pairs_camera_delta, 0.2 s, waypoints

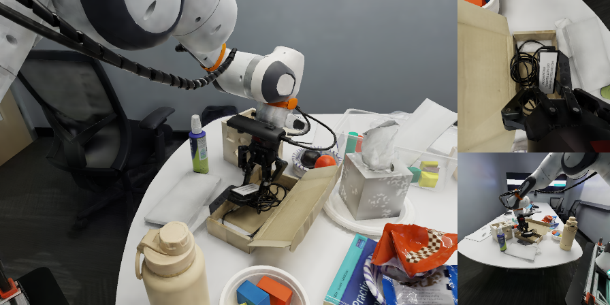R 66 88 796, -23 94 25, -77 -33 54, 46. Camera 554, -4 -85 -52

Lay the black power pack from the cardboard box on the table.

position x=-13 y=-29 z=-44 rotation rx=+1.6 ry=+2.9 rz=-2.9 grip=-40
